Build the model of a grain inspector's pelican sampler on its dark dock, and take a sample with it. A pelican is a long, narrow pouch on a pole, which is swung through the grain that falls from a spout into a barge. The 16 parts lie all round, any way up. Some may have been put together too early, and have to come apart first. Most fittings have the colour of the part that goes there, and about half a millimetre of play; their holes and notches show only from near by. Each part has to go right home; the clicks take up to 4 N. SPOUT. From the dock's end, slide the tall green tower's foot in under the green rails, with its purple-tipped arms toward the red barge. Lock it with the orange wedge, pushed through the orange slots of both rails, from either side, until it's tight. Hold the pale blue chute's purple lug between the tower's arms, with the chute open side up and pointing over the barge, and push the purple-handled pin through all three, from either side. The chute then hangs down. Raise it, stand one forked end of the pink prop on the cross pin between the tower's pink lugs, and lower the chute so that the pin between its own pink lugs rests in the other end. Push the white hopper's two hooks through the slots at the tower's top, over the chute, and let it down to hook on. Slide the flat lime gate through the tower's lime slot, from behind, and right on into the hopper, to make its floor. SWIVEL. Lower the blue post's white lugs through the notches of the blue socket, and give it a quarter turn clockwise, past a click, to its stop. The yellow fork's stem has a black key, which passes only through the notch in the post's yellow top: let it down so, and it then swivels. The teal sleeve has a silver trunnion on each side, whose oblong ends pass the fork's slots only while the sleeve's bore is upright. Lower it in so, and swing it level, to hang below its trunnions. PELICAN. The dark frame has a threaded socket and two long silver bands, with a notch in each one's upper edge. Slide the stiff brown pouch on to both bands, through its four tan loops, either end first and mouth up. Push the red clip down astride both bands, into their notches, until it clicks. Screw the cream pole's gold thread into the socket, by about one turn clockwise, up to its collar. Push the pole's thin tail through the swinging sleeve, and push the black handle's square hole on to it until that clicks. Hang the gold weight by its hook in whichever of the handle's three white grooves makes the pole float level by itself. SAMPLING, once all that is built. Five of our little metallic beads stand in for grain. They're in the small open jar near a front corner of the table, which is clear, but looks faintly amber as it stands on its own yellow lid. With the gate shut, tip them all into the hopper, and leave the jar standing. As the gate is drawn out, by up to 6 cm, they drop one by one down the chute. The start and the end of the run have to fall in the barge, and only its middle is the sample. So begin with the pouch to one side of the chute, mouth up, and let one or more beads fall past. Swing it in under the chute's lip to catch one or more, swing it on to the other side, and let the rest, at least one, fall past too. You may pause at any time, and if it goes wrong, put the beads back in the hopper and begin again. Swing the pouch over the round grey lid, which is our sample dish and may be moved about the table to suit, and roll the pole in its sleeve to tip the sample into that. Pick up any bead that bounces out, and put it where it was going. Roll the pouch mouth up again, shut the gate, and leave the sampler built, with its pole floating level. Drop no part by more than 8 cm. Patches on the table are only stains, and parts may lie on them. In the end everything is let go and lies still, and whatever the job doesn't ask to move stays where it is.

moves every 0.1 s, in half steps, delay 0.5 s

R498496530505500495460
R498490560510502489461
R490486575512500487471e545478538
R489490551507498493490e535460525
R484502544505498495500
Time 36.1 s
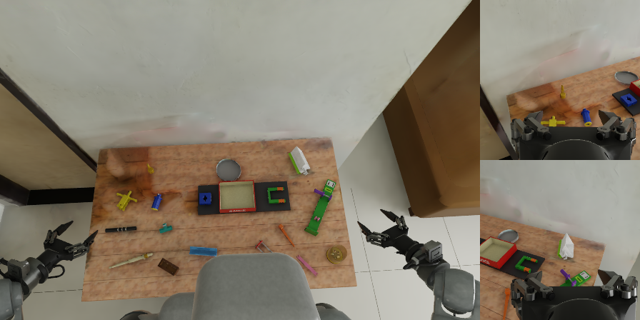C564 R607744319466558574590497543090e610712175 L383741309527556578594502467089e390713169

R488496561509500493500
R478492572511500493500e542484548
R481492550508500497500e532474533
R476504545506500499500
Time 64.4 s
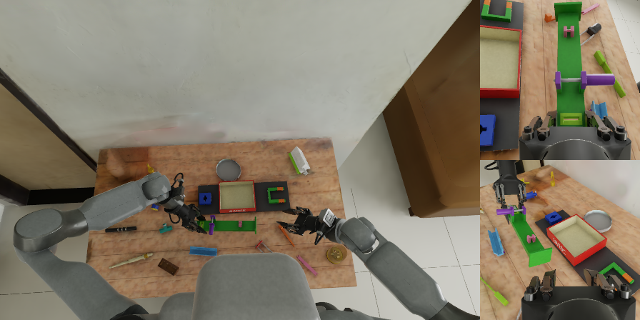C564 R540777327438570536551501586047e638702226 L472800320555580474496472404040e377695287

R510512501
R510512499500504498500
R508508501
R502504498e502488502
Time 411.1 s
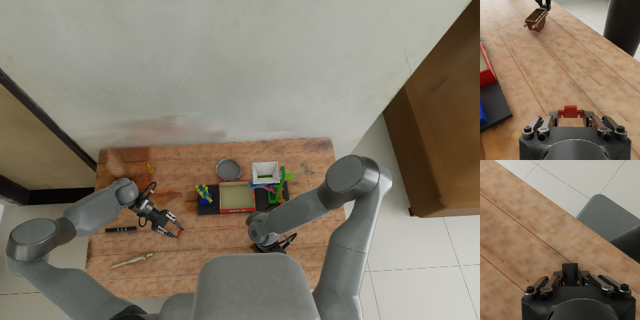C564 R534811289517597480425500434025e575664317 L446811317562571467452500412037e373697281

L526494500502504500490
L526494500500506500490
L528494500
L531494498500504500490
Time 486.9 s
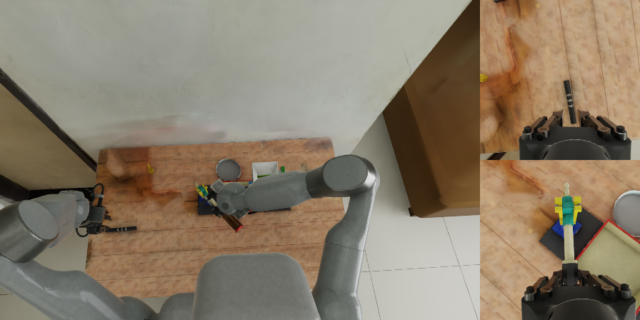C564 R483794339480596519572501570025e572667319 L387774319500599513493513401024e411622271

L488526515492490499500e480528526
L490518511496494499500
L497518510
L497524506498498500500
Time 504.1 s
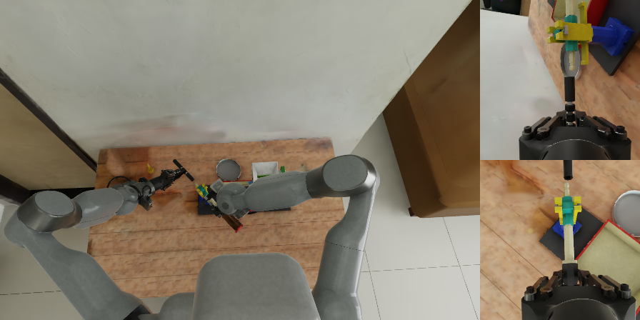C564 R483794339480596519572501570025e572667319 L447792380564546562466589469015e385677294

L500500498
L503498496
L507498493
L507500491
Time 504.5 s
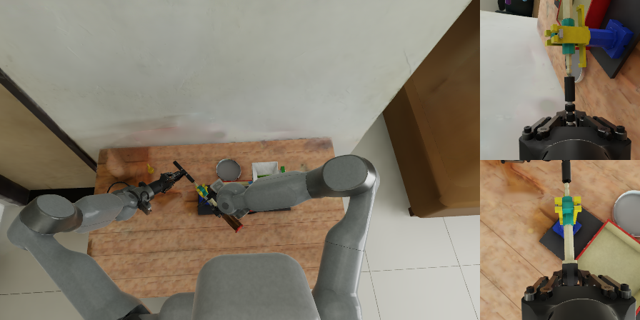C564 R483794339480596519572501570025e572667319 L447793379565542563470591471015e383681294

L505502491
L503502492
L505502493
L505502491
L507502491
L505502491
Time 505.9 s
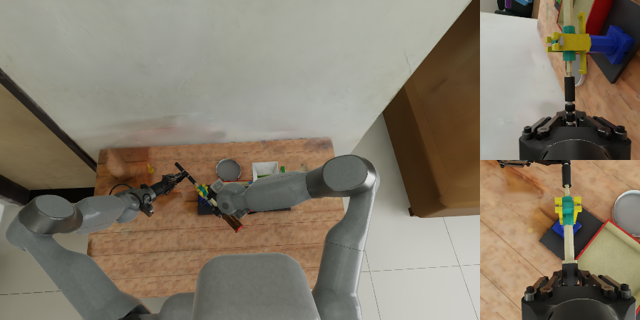C564 R484794339480596519572501570025e572667319 L449793377565542564470591472015e383681293

L507500493
L507500491
L507500493
L507500493
L505500493
L507500491
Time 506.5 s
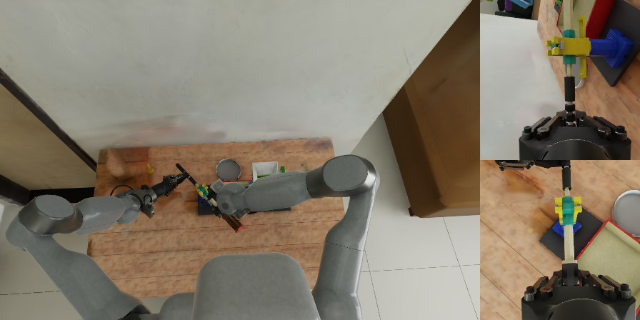C564 R484794339480596519572501570025e572667319 L450793376565542563470591472015e383680293

L509502491
L512502489
L514502488
L516502486
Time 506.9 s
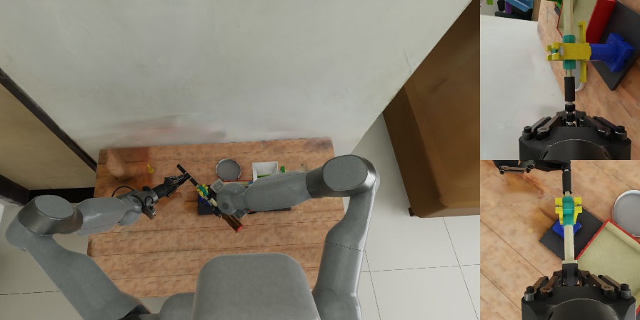C564 R484794339480596519572501570025e572667319 L451793374565542563470591472015e383680293

L514502486
L514500488
L510500489
L512502487
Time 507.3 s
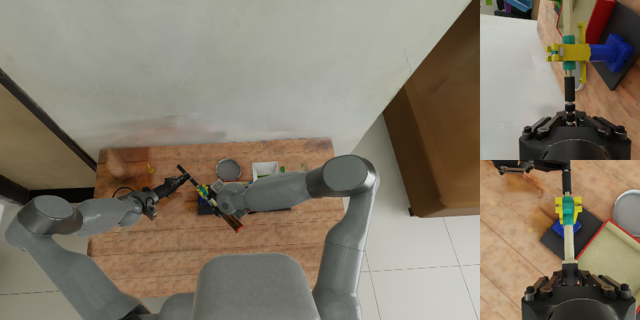C564 R484794339480596519572501570025e572667319 L452793374565542564469591472015e383680293

L514502486
L516502484
L519502482
L518502484
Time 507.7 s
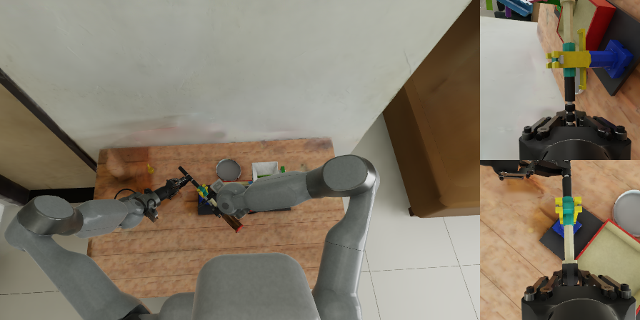C564 R484794339480596519572501570025e572667319 L453793372565542564469591472015e383680293

R497498504 L516502486
R497498504 L516500488
R497498506 L516500488
R497498506 L516500488
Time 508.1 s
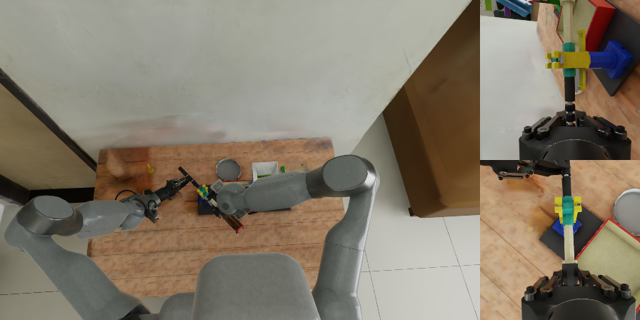C564 R484794338481596518571501570025e572667319 L453793372564542565469591472015e383680293

R497498506 L516502488
R497498506 L516502488
R497498506 L516500488
R497498506 L513500492501502492490
R497498506 L513502494502502488490
R497498506 L511502495501504490490
R497498506 L500500500500500500490
R497498506 L500500500500500500490
R497498506
L503502496
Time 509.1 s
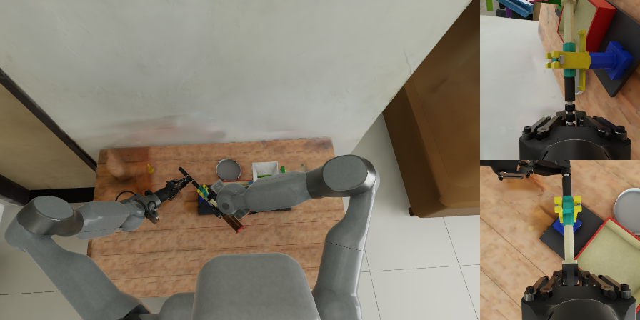C564 R484794338481596518571501570025e572667319 L453793372564540565471592473015e382681293

L505502497
L505502495498502500514
L503502494498502500512
L503500494500500500510
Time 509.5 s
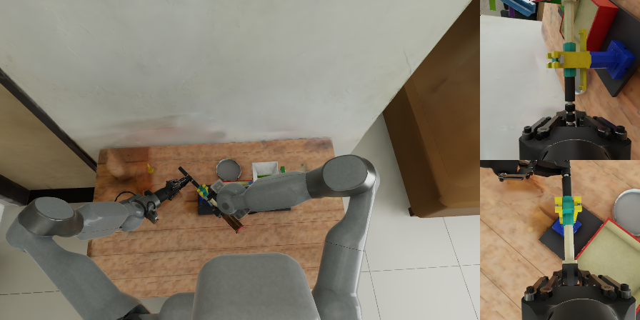C564 R484794339481596519571501570025e572667319 L453793372565538566472592474015e382682293

R503502494 L496500501
R503502494 L496500501
R503502494 L494500503
R503502496 L494500503
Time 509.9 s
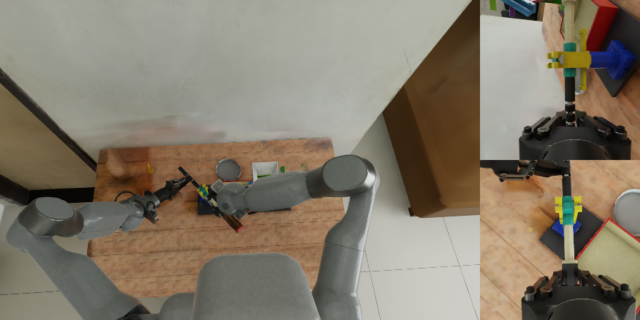C564 R484794339480596519572501570025e572667319 L454793372566538565473592473020e382682293

L495500503
L495500503
hold
hold
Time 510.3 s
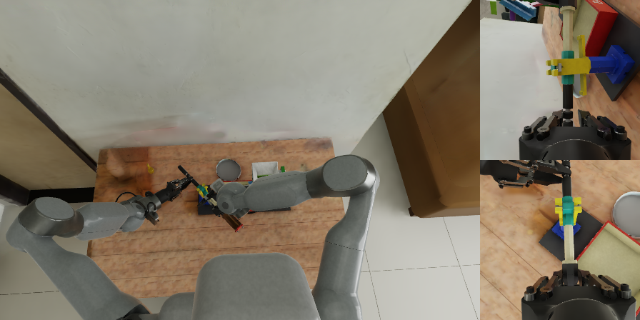C564 R483794339480596519572501570025e572667319 L455793371566538565473592474026e382682293

hold
hold
L491496493
L484492484
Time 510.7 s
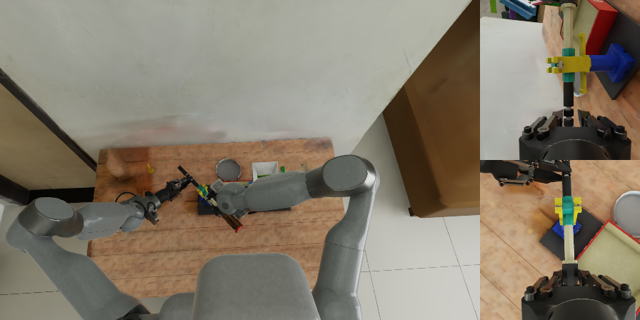C564 R483794339480596519572501570025e572667319 L454793371566538565473592473026e382682293

L483488479
L485486480
L490490486
L486496496501502508500
L480498501500502518500
L475498505501500522500
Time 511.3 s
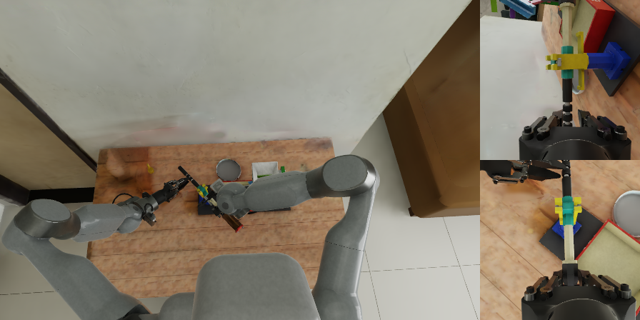C564 R483794339480596519572501570025e572667319 L451792370565538566473592473026e381681291

L481496504502502518500
L481500504500502518500
L477500509501500522500
L478500511503502523500
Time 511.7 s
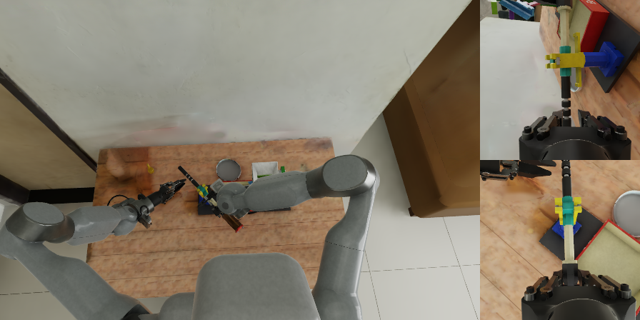C564 R483794339480596519572501570025e572667319 L447791368564541565469591473026e379678288

L487500506502502516500e504484499
L483502508500502518500e504484499
L479500509499500520500
L476498513503500523500
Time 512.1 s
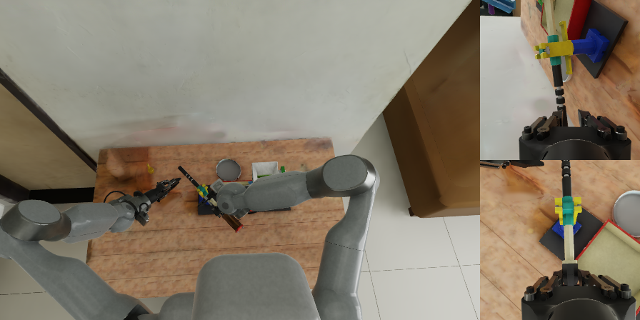C564 R483794339480596519572501570025e572667319 L442791369557550566456586473026e380673288

L485500506502502516500
L485502504500502518500
L479502509501502522500
L478500511501502524500
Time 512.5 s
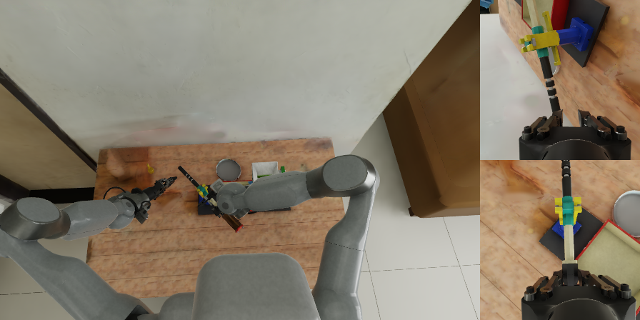C564 R483794339480596519572501570025e572667319 L437792371549557566444579474026e382669288

L483500508500500516500
L485500508500502516495
L479504507501500522495
L476500511503502525500
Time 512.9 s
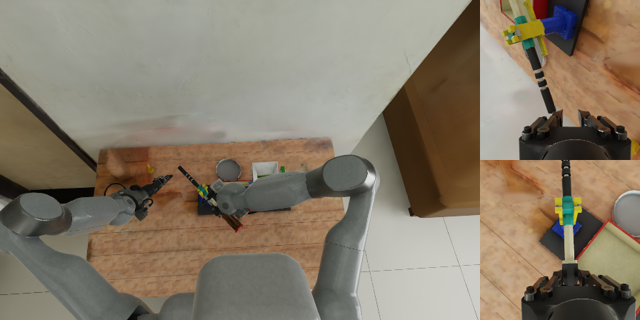C564 R483794339480596519572501570025e572667319 L432792373541563567433570475026e385665290

L485500506500502516500
L481502507500500518500
L478502511501500522500
L478500511501502522500e522490513
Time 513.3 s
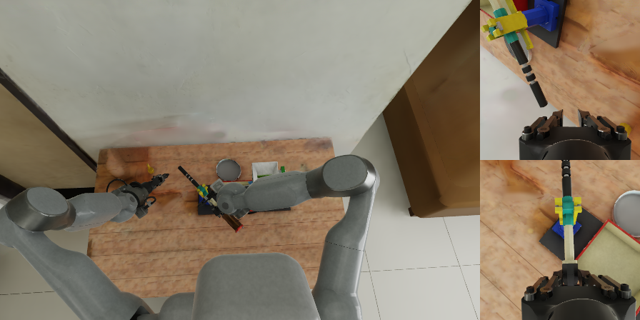C564 R483794339480596519572501570025e572667319 L427793375531568567424560475024e389661292

L483500508500502516500e513496508
L483500510502500518500
L480500513501500520500
L481502509501502520500
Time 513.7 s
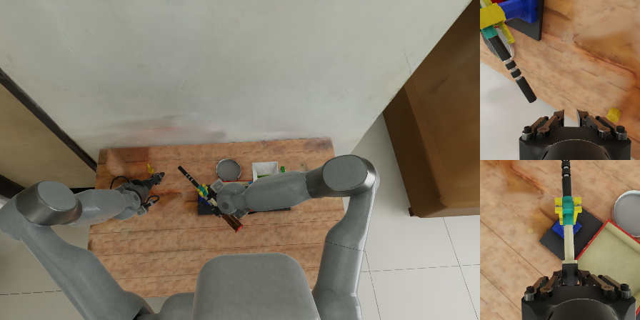C564 R483794339480596519572501570025e572667319 L422793377521571567416548475022e394658295

L479504507502502518500
L483504506500502516500
L485504506500500516500
L485502506500500516500
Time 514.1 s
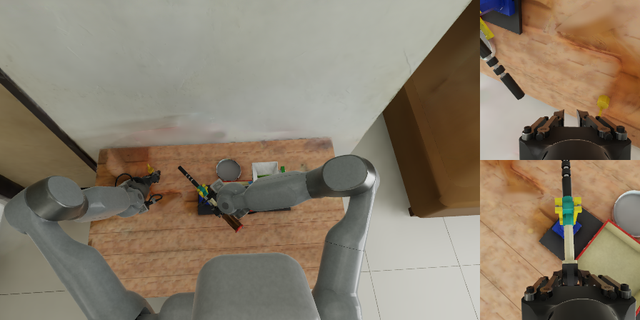C564 R483794339480596519572501570025e572667319 L418793379511573568410537475022e398657298

L487504504500502512500e507504507
L487502506500502512500e501504504
L489502505501500510500
L499500506501500506500
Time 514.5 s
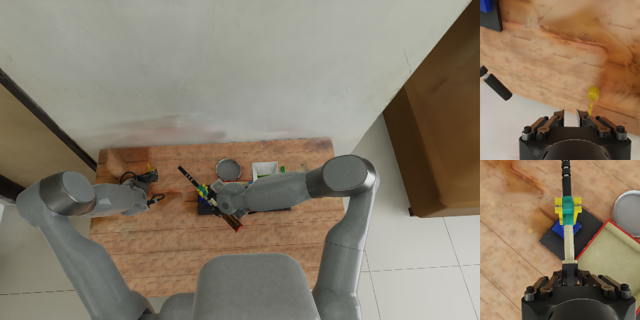C564 R483794339480596519572501570025e572667319 L414793381502573568406525475022e404656301

L497502504499502506495
L495502503499502508495
L493502505499500510500
L494502503501500508500
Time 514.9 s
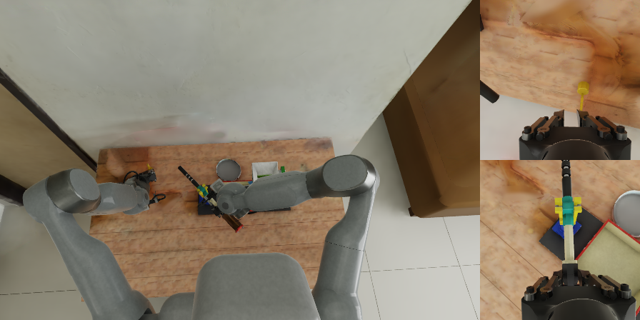C564 R483794339480596519572501570025e572667319 L410794382495573568404516475022e406656302

L493502505501502508500e498506502
L492504501499500508500e496506501
L494502503499500506500
L497502506501502508500
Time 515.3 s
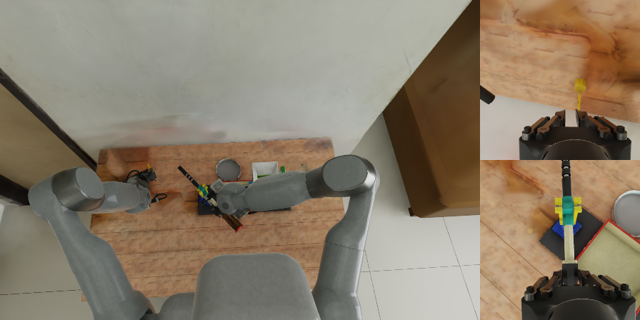C564 R483794339480596519572501570025e572667319 L409794383491573568404511475018e408657304

L493502505501502508500
L494504503499500508500
L494500501
Le490504497
